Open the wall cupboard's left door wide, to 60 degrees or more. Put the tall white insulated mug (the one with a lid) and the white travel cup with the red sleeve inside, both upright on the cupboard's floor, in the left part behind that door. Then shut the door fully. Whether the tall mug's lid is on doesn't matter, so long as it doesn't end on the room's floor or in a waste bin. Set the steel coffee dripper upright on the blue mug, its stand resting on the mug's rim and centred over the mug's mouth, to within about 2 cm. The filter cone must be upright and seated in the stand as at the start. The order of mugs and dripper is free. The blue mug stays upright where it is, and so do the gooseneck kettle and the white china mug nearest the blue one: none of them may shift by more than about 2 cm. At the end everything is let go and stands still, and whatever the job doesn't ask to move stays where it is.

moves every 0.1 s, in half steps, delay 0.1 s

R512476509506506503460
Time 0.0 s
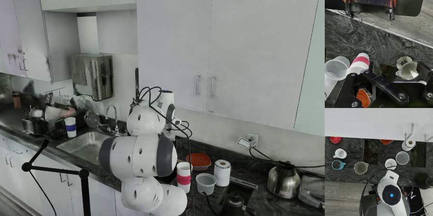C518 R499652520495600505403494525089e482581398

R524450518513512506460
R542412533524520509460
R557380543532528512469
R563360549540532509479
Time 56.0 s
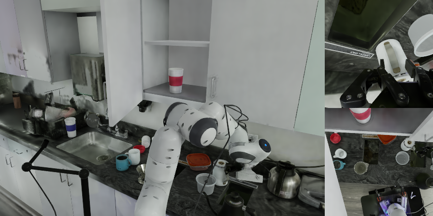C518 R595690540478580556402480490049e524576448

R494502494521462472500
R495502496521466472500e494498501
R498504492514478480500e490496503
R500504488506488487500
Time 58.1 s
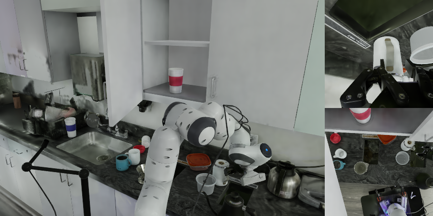C518 R594690539478576561406500466049e523576448

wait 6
R499522514
R495540528
R491552537503500501500
R490558543
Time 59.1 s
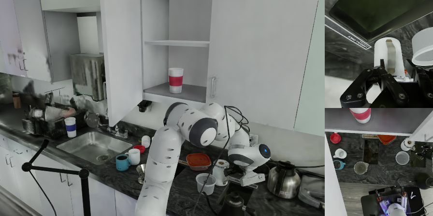C518 R594692541478576561406500467049e525577449

R491552540
R493542536
R496530530
R499520526
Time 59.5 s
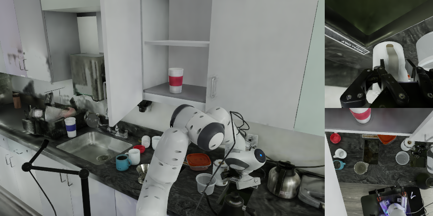C518 R592701546478576561405499467049e531580450

R505508520
R507500517
R510494513504498500460
R509492511504498500460
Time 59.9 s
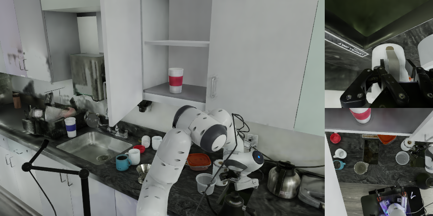C518 R591703547478576561405498468046e533581450

R508492509504498500460
R505494509504496500465
R501496506504496500475
R500496504503498501481
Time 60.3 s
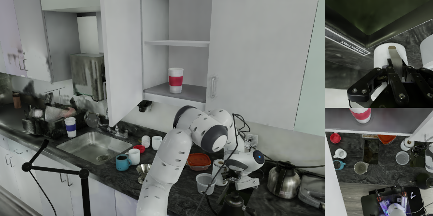C518 R592703548478575562406500467020e534582450

R499496503503498501481
R498496501501500502481
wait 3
R499496498
R496474498
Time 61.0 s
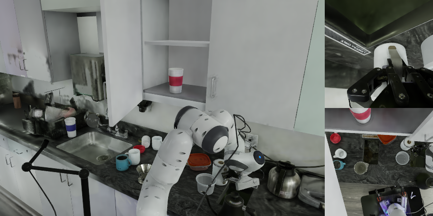C518 R592703549478575563406500467020e534582450

R495450499
R493424495
R490404490
R490420487
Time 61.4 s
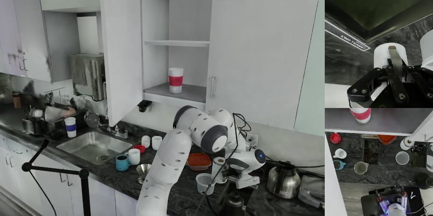C518 R592698549476573564406500465020e532581450

R490444487495504499490
R490470487495504499490
R489486488494504501490
R489494485494504501490
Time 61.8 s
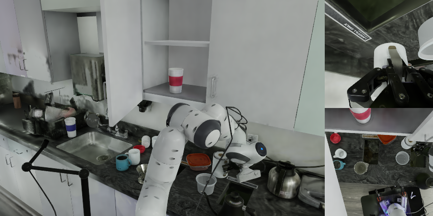C518 R592690550477573564406501465020e527578450

R489496485494504501490
R492496486496504500490
R494494490
R496494493
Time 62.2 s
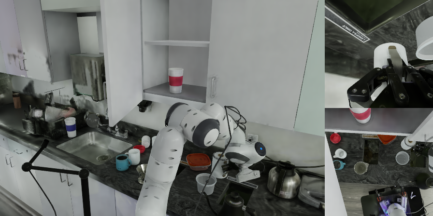C518 R591691549477574563406500466020e525577450

R500496496
R502498499
hold
R504502502
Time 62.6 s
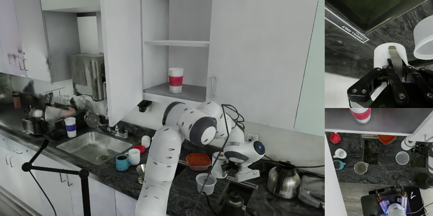C518 R590690548478575562406500467020e523576450

R504502502
R497476499501502502490
R491450496501504502490
R476412486500506500490
R460384475499508498490
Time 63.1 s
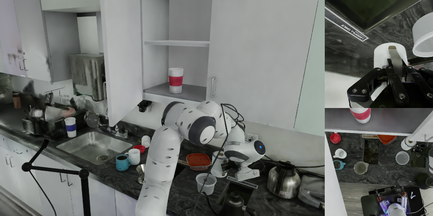C518 R589685547477573564405498468020e518575451

R434372462497508495490
R414372450494506494490
R397384442492506493490
R390392437492506493490
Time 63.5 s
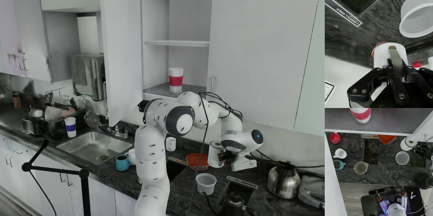C518 R579666544477572565405498469020e497571453

R388396438493506492490
R385398441496506493490e298536489
R390392450496506493490e318546476
R395386459499506494490
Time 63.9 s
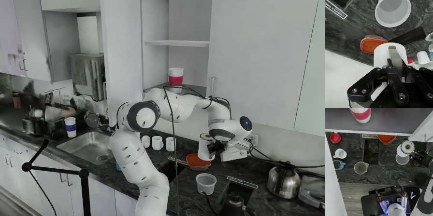C518 R565653537477574564405498469020e472573454

R409378467500506496490
R422372473498506497490
R440366479498506497490
R453360486495506496490e454522464
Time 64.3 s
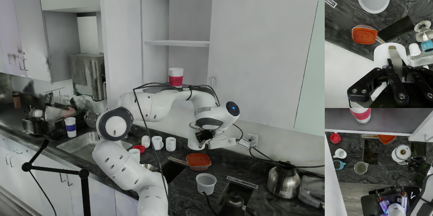C518 R549634534478573565405499469020e452580450

R468354493494506497490e482506464
R477348500495506499490
R487344505496506500490
R496344509496506500490
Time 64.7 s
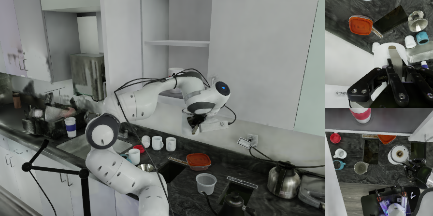C518 R540613534480574565404501471020e444584446

R502344515496508500490
R507344519496508500490e560460484
R510342526497510502490e570456485
R513342531495512503490
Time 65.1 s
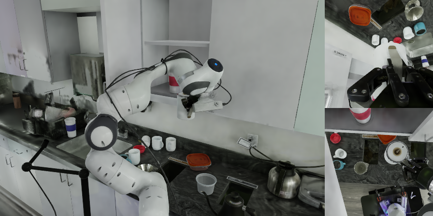C518 R533588537484574565404502473020e445583445

R519348542496518505490
R527354551496524505490
R536380562497532502490
R543404570497536502490
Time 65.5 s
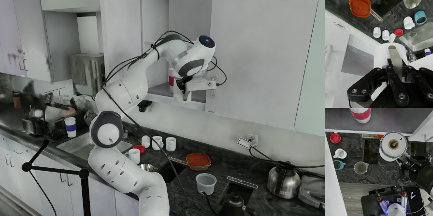C518 R528569542487574566402500480020e449580445

R556436581497546499490e547478530
R568456590499554498490e535486537
R575476595501556497490
R578488596501556497490
